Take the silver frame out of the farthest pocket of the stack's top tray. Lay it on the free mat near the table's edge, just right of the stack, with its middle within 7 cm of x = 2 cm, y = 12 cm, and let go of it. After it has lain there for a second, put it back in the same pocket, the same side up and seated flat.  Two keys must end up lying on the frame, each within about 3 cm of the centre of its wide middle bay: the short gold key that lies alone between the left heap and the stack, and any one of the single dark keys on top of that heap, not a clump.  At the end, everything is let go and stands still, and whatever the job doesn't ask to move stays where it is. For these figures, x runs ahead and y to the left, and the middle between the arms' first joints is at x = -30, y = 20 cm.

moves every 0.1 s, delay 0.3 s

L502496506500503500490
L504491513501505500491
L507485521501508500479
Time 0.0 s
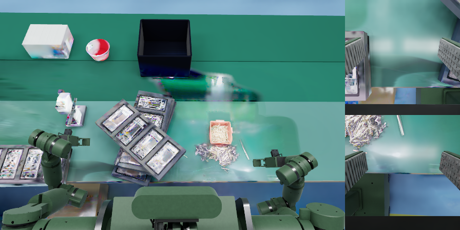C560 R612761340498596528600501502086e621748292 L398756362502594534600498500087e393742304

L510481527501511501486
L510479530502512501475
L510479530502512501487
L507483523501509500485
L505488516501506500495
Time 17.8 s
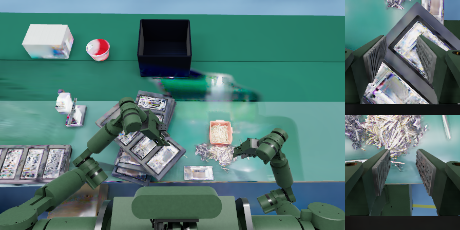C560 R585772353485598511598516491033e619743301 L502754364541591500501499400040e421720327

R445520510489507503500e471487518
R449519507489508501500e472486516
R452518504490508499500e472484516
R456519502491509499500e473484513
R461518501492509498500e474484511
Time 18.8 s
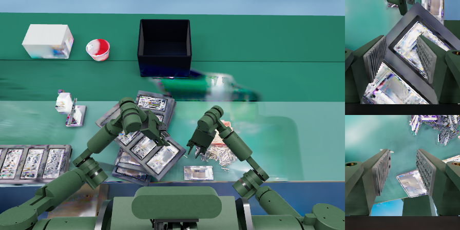C560 R533793361480596482589510456033e590729317 L502754364541591500501499400040e421720327

R489508499497506497500e487490503
R493505500499504498500e492494502
R497503500e496497501
Re498498500
hold
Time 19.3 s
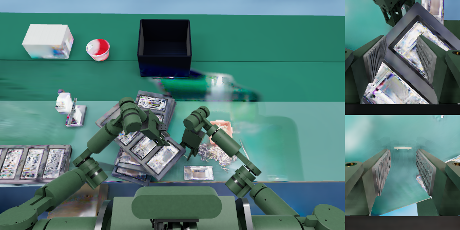C560 R525799360484596477583501444033e582723319 L502754364541591500501499400040e421720327

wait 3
R500501500
R501502500
R501502500
hold
R501501500
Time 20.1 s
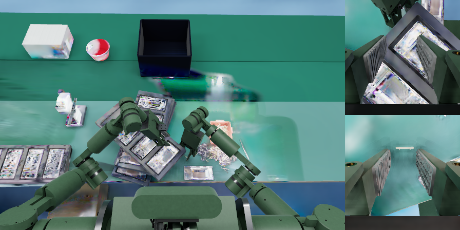C560 R524800360484596478582501443033e581722319 L502754364541591500501499400040e421720327

R501501500
R500501500
R500502500
hold
R500501500
R500502500
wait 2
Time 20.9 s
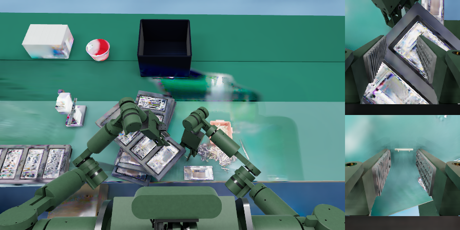C560 R524801360484596478582501443033e581723319 L502754364541591500501499400040e421720327

R500502500
R500502500
R500500500
hold
R500499500
hold
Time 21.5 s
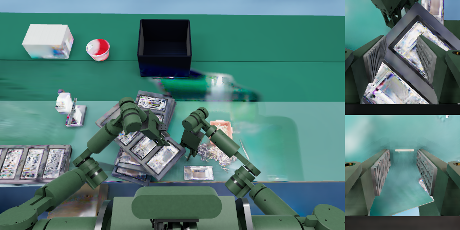C560 R524801360484596478582501443035e581723319 L502754364541591500501499400040e421720327

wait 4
R500500500500500500477
R500500500500500500477
R500500500500500500485
R500501500
hold
hold
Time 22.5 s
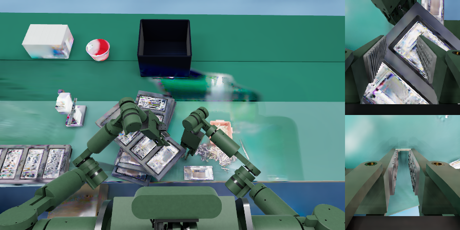C560 R524801361484596478582501443013e581723319 L502754364541591500501499400040e421720327

hold
R504494497500502500500
R507488495500504500500
R515484489500508500500
R523481484500511500500
R525482482500512500500
